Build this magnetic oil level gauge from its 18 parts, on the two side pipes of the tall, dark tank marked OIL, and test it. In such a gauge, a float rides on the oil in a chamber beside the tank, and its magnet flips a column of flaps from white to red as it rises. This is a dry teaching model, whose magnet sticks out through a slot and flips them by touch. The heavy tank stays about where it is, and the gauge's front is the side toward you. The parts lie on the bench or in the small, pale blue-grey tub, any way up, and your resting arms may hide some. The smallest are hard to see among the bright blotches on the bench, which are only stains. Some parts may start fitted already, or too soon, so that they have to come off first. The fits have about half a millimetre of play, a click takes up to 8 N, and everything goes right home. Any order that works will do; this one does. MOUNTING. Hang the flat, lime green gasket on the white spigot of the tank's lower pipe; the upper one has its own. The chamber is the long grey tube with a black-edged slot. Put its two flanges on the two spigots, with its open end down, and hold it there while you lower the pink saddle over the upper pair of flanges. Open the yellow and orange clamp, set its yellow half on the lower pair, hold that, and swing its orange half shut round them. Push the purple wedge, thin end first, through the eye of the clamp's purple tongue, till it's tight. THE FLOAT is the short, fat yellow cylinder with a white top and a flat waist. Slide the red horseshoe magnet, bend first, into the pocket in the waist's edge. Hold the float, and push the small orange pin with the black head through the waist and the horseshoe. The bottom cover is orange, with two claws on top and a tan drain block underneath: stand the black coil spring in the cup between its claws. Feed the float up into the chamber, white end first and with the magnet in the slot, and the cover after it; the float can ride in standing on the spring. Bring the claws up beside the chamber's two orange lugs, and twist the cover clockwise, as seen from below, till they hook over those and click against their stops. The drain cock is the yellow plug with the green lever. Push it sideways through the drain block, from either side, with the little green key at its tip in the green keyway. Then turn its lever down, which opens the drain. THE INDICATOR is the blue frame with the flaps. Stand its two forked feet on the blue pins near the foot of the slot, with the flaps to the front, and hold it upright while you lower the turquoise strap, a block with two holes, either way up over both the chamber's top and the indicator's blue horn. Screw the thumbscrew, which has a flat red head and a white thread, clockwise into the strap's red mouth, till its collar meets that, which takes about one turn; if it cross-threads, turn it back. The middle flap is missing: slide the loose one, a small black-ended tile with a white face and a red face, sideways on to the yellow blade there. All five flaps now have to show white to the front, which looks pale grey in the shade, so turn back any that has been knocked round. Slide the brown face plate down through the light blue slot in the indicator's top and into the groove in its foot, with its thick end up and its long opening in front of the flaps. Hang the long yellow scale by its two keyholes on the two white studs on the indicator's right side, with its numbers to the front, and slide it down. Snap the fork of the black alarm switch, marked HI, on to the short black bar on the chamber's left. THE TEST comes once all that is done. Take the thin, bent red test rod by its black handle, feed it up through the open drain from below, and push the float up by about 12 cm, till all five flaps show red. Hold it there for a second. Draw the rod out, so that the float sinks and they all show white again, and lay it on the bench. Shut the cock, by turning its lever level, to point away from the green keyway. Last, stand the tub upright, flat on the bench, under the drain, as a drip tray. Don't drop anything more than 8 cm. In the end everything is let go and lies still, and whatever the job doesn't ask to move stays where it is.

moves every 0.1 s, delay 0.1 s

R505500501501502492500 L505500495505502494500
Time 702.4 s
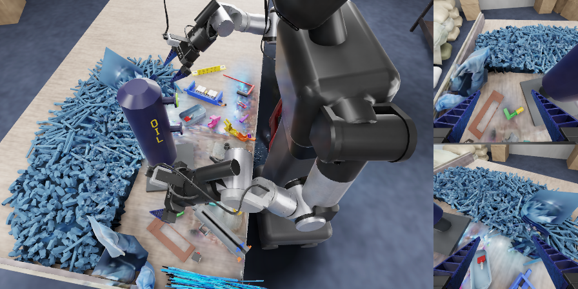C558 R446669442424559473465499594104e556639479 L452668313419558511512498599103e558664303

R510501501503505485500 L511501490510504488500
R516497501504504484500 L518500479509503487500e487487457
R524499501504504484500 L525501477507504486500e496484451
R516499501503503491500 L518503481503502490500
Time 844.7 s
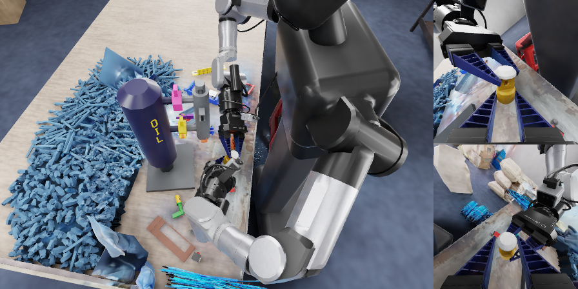C558 R515690355514537408425443466044e513618472 L508698359533536587576544453034e531633267

hold
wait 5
R498495511
R496491521
R493479519496501502488
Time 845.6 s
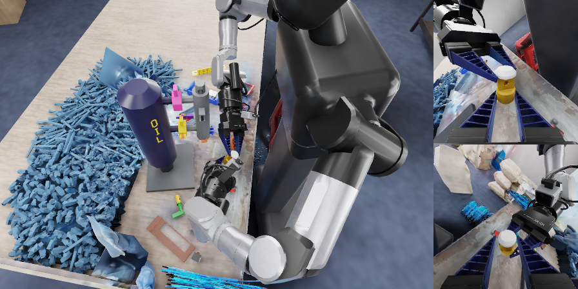C558 R514689359514537408425443466044e514617474 L508698359533536587576544453034e531633267

R491469512492503504488
R494473518494502505493
R499482528497499505500
R501486533498498505500
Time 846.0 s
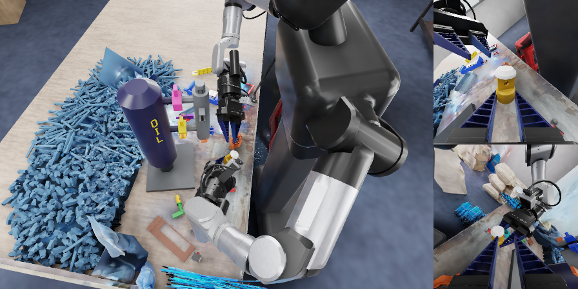C558 R511679367510531405428437472033e519609481 L508698359533536587576544453034e531633267

R500492520499499503500
R502499520501499502500
R505501529503497502500e514487510
R504504537504497501500
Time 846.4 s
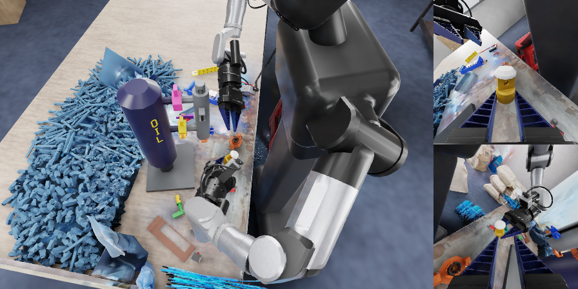C558 R512676378512531406432434470033e524602485 L508698359533536587576544453034e531633267

R501502523
R502506522504499500500
R504509529506497500500
R503511535507497500500
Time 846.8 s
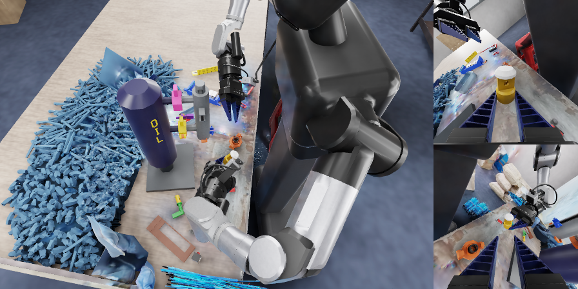C558 R514679391515537409434435462033e529597488 L508698359533536587576544453034e531633267

R502507523504498500500e511496505
R502508522504499500500e511498505
R502511528506498499500
R502514534508498499500
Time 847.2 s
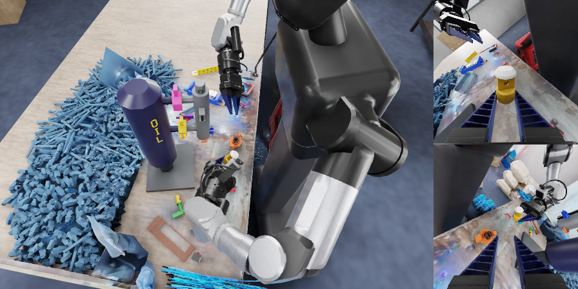C558 R515683402519544412435439455033e532594490 L508698359533536587576544453034e531633267

R501509522505499499500
R502510522506499498500
R503514527508498498500
R502517533510498498500
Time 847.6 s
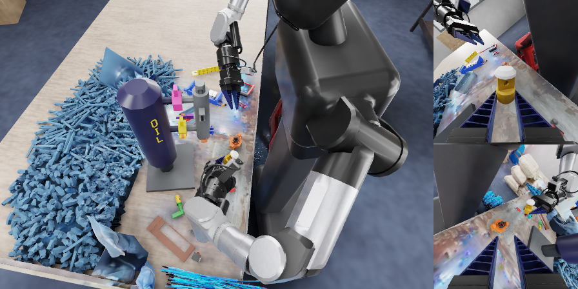C558 R516687411521551417435444449033e533592490 L508698359533536587576544453034e531633267

R502511521506498498500
R501511521507499498500e506501502
R503515527510499497500e506501502
R501517532511499497500
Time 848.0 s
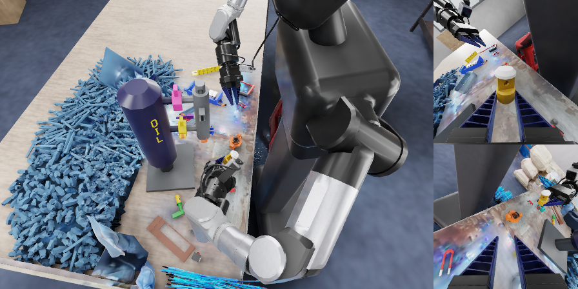C558 R518694424526562426434455440033e534591490 L508698359533536587576544453034e531633267

R500510520507499498500
R501511519508500498500
R503516526511500497500
R501516528512500497500
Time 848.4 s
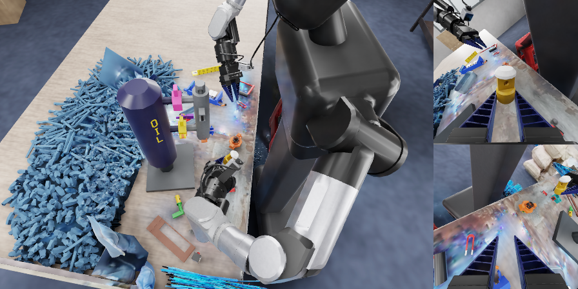C558 R519700434529571435434466433033e534591490 L508698359533536587576544453034e531633267

R501516527513500496500
R502515525513500496500
R501511519511501497500e501503501
R501509516510501497500e502503501
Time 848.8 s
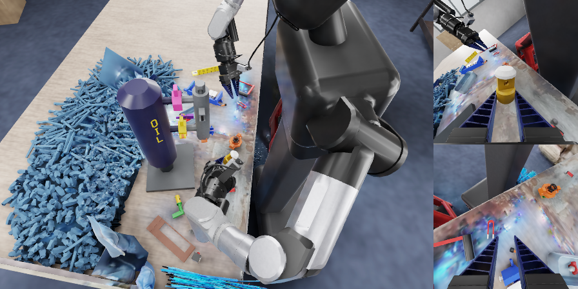C558 R519706445533580449432483429033e533591490 L508698359533536587576544453034e531633267

R502507513509501497500
R502507510509501498500
R502505507507500498500
R501503503503500499500
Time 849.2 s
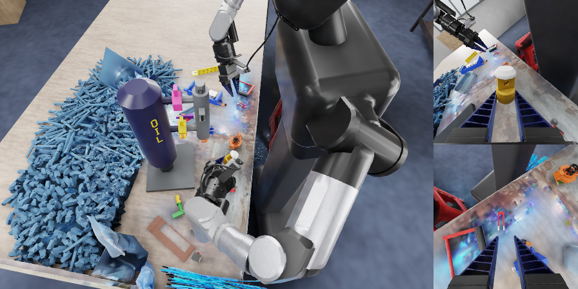C558 R520709451535585460430495429033e533591490 L508698359533536587576544453034e531633267

R501504501502500499500
R502506500503500499500
R502506499
R503505499502500500500
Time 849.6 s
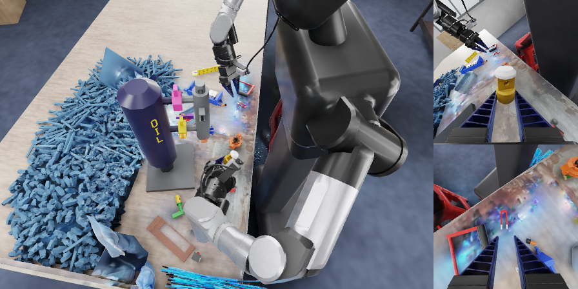C558 R521711451536586462430498429033e532592490 L508698359533536587576544453034e531633267

R503505500
R503505498502500499500e502506501
R501503499e502505501
R501501497
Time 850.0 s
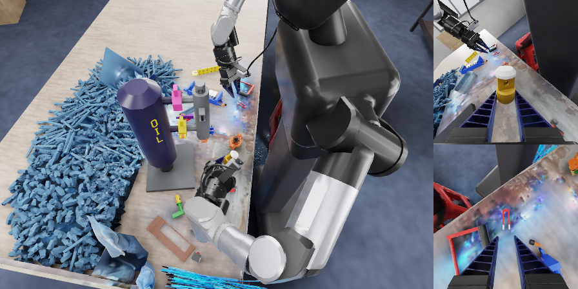C558 R522713452536587465430500429033e532593490 L508698359533536587576544453034e531633267

hold
hold
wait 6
R502505497
R504510495
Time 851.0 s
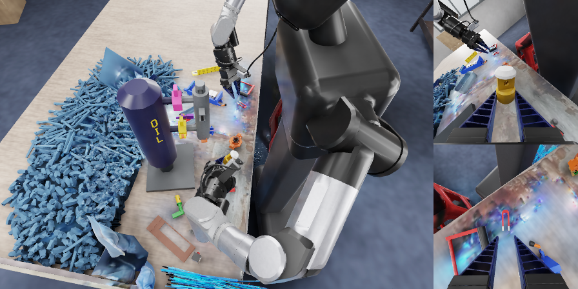C558 R522714451536587465430500429033e532594490 L508698359533536587576544453034e531633267

R506511496500499500500
R505507499
R503506499
R503506499
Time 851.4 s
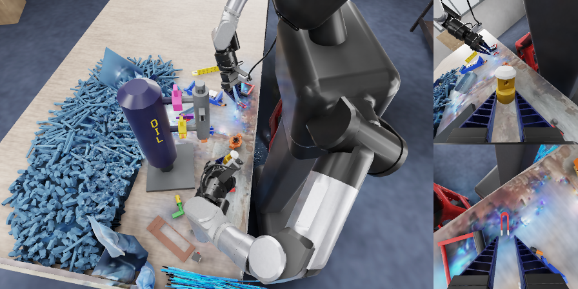C558 R523717449536587465430500428033e531596489 L508698359533536587576544453034e531633267

R504506499
R503506500
R503506499
R503505500
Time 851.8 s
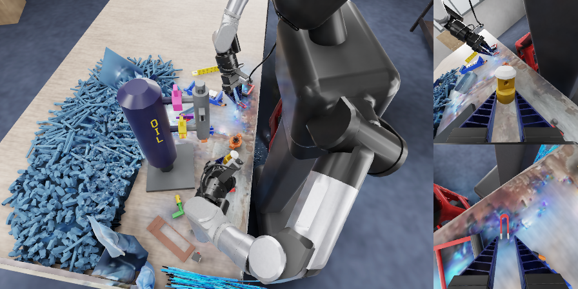C558 R524719448536587465431500428033e530598489 L508698359533536587576544453034e531633267

R503504500
R502502501500500500468
R501502501500500500468
R500499501500500500481
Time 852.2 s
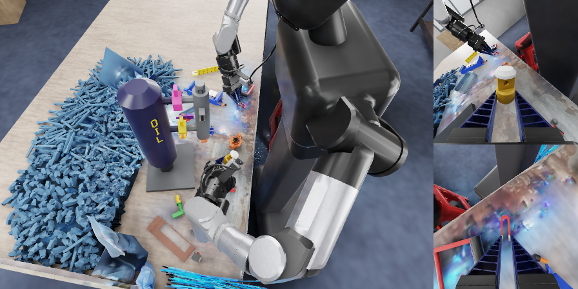C558 R525720448536586465430500428018e530598489 L508698359533536587576544453034e531633267

R500499502500499500484
R500499502500499500484
R500499501500500500484
hold
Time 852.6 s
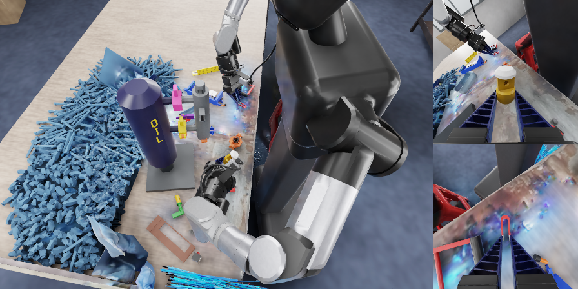C558 R525720448536586465431500428017e530598489 L508698359533536587576544453034e532633266

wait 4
R500489501500501499490 L501503493502497499490
R500478500500502498490 L502506485504494498490
R499480498499507493490 L500504493506489496490
R500486495498511488490 L497498507509485495490
R498489496498512487490 L496491522510486494490
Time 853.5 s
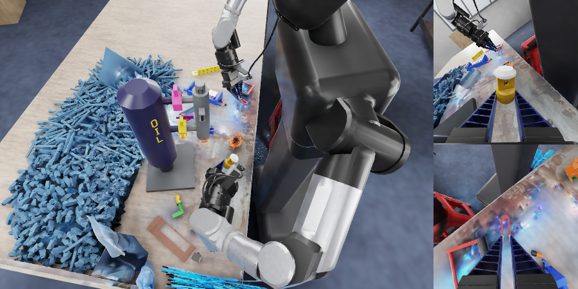C558 R526712447542582460424507435017e531595489 L508699358521526594584545469034e538636265

R498489494498512488490 L496488530510487494490
R498493496499508492490 L496488524507491496490
R499494496499506493490 L497490523505493497490
R500492493499508491490 L493487529506491497490
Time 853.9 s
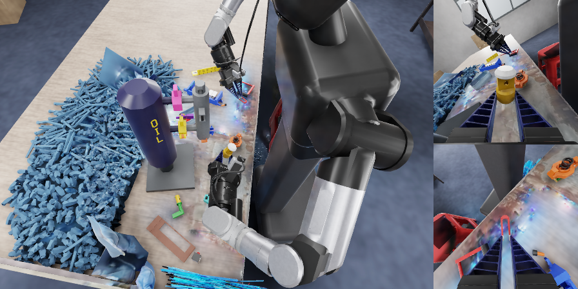C558 R525708445546575453418515444017e529597488 L506695367509517598589542485034e543641267

R499492492499509490490 L496484535508490495490
R499496496499505495490 L498491519505494497490
R499496495499505495490 L498491519505495497490
R501492492499507492490 L494489527506492497490
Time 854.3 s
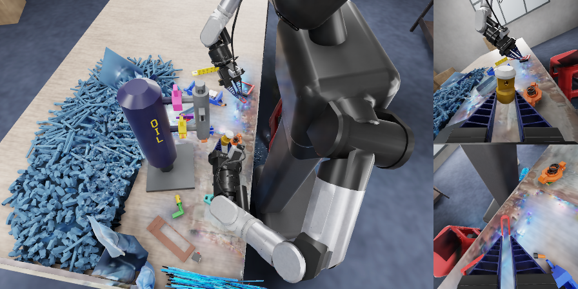C558 R525705442549568446415525454017e528599488 L504691378497508600592539500034e547647271

R500491490499508490490 L496484535508491496490
R499495494499505495490 L497490519504494498490
R499494492499506494490 L497491519505493497490
R500489488498510489490 L494489527508489496490
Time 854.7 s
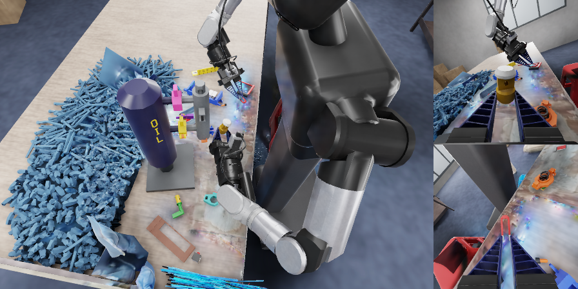C558 R525702439551563441414532461017e527600487 L502687388487501599593535511034e551651275

R500492490499508491490 L498488525507492497490
R500492488499509490490 L497492515507490496490
R500487483498512487490 L495493513509487495490
R500487481498512486490 L500497509506492496490
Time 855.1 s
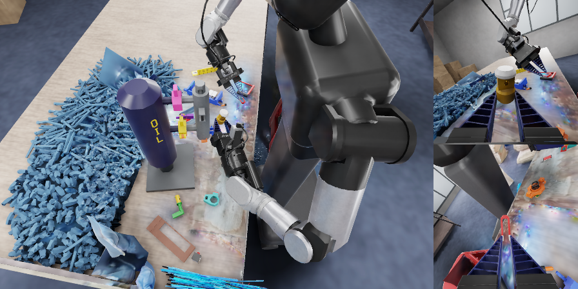C558 R525696433550552430415547474017e526602486 L500682398470489595591526532034e559658283

R500487481498513486490 L499501501502497499490
R500487480497513485490 L498502498
R501487481498513485490
R500488481498513486490
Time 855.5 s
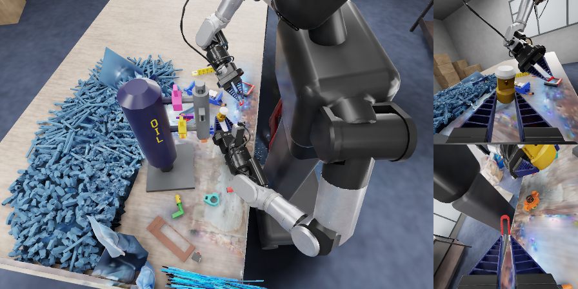C558 R524690424545539420423563488017e526604486 L500682398468488594591525534034e564660287

R499488482498513486490
R499489482498513485490
R499490482497512485490
R499491483497512485490
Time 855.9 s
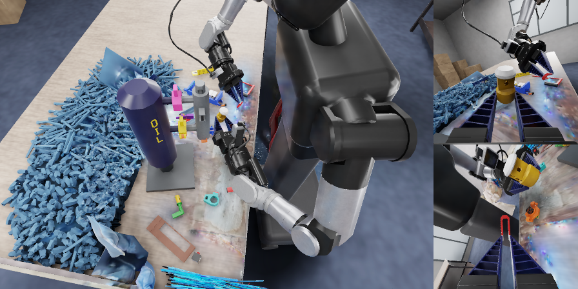C558 R522685416535528411437578499017e527606486 L500682398468488594591525534034e564660287

R498491483498513485490
R497493485498513485490
R497494487498512486490
R499497492499507492490
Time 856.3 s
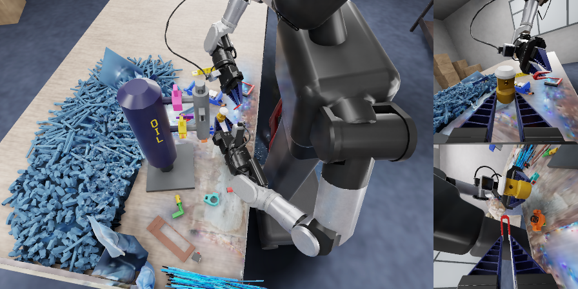C558 R520682410522519404455589507017e528607487 L500682398468488594591525534034e564660287

R498497493498507492490
R496497493498510489490
R498499494499508491490
R499500496500504494490
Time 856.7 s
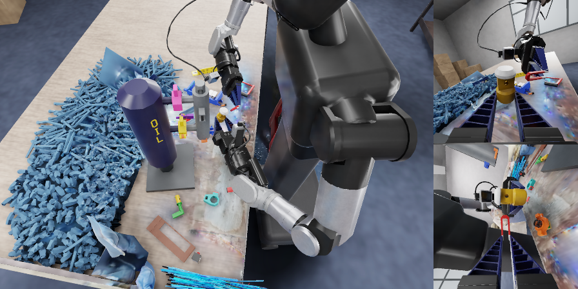C558 R518680407514515402465593509017e530608487 L500682398468488594591525534034e564660287

R497500497500502496490
R496499496500502497490
R496499496499502498490
R496499496499502498490
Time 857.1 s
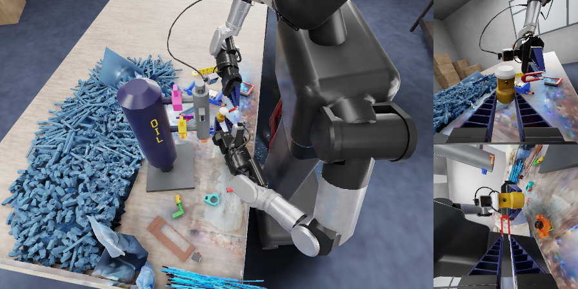C558 R517680406510513401471595510017e530609487 L500682398468488594591525534034e564660287

R497500496500502497490
R498500497
hold
hold
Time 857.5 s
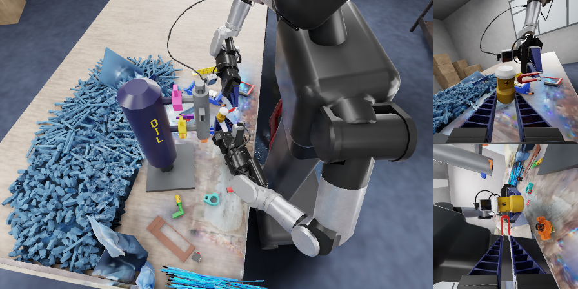C558 R516680405509513401473596510017e530609487 L500682398468488594591525534034e564660287

hold
R498500499499500500490
R496500498497500500490
R497500499
hold
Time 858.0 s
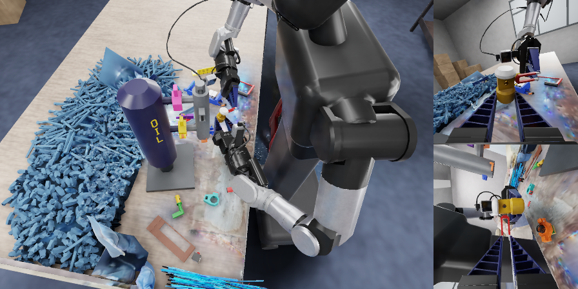C558 R515680404509511401474596508017e529610487 L500682398468488594591525534034e564660287

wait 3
R500499499
R500499499501500501490
R498499498
R497499498
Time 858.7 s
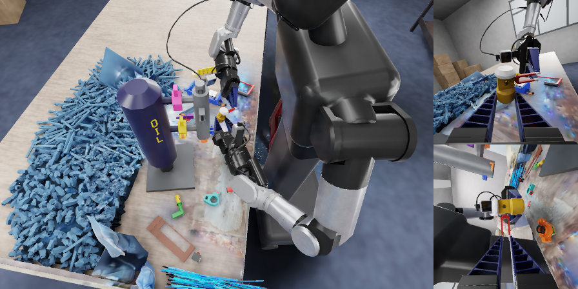C558 R514679404509511401473596509017e529610487 L500682398468488594591525534034e564660287

R497499497
R497499497
R496499497
R496499497
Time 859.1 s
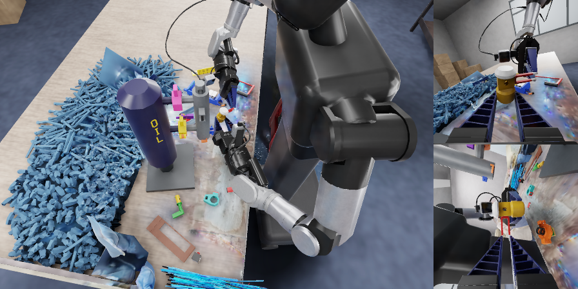C558 R513679404509511401473596509017e529610486 L500682398468488594591525534034e564660287

R495499496
R494499495
R494498495 L502500501
R500500500 L502499502
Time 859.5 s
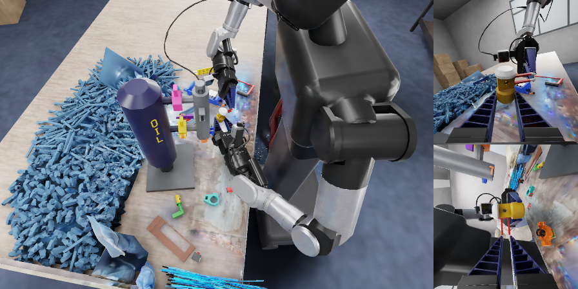C558 R512679403509512401473596509017e528610486 L499682398467488594590525535034e564660287

R500500500 L502499502
L502499501
hold
hold
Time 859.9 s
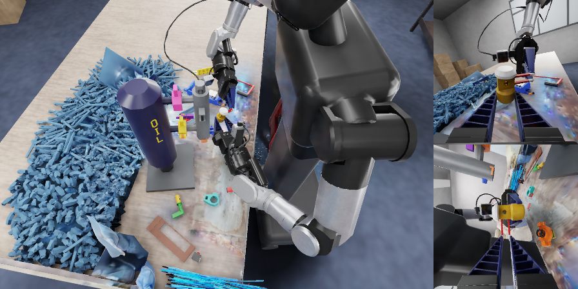C558 R512679403509511401473596509017e528610486 L500682398468488594591525534034e564660287

R497499498
R495499497
R494499496
R494499495501501500490
R494499496
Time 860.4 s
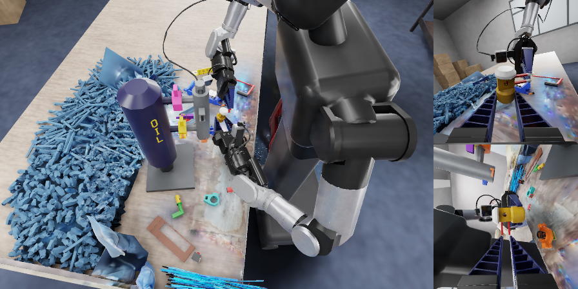C558 R511678401509512401473596509017e527610486 L500682398468488594590525534034e564660287

R494498497
R494499497
R494500497501501500490
R494500497
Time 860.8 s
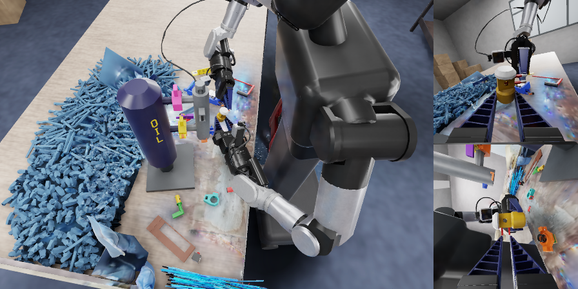C558 R509678400509512401474596510017e527610485 L500682398467488594590525535034e564660287

R492499497
R500500500
R500500500500500500490 L502501502
L503501502
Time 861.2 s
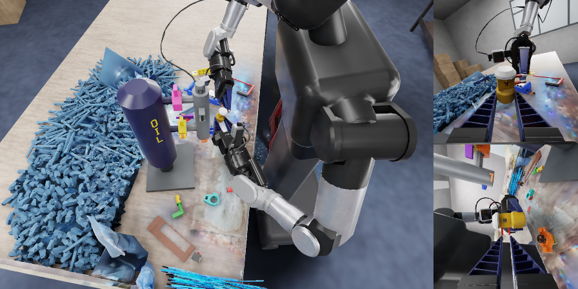C558 R509678400508513401474596510017e526610485 L499682398467488594590525535034e564660287

L502500501
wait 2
R500500500 L502500501
R501500500 L502500501
R501500500500500500514 L502500501
R500500500500500500509
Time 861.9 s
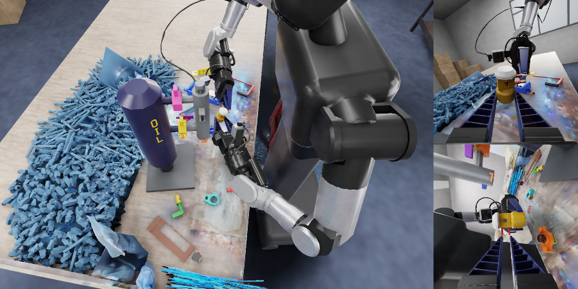C558 R509678400509513401474596510018e526610485 L500682398467488594590525535034e564660287

R500500500500500500507
L497501499
L497501499
L498501499
L498501499
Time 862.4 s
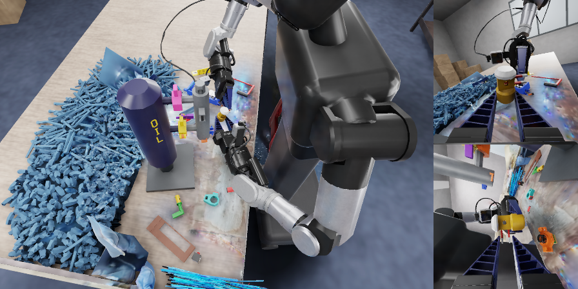C558 R509678400509512401474596510026e527610485 L500682398468488594591525534034e564660287

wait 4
R500499511
R499497523
R502506523507497499500
R508514515514494499500
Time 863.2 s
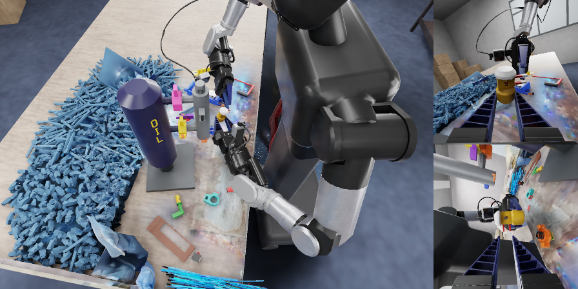C558 R510678406511516402475596513026e527607486 L500682398468488594591525534034e564660287

R509517513516492501500
R510519516516492501500
R508522520517494503500
R508524522517495504500
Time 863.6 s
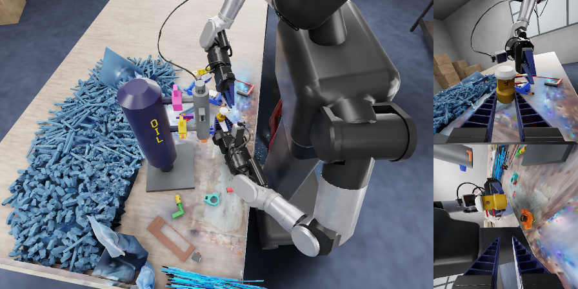C558 R513686412520537409471591530026e527602487 L500682398468488594591525534034e564660287

R508524524516496505500
R507523525515496507500
R504515517510498505500e511495505
R504515516509500506500e513496506
